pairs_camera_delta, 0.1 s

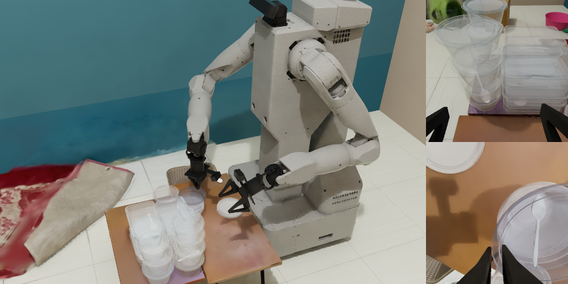R -65 190 1968, 1 82 57, -49 50 -72, 11. L 49 226 1699, -87 49 -7, -36 -52 78, 89. Camera 1408, 0 -83 -56

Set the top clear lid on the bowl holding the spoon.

R: position x=-4 y=+1 z=+0 rotation rx=-0.2 ry=+0.2 rz=+0.9 grip=-4 | L: position x=+0 y=+0 z=+0 rotation rx=+0.0 ry=+0.0 rz=+0.1
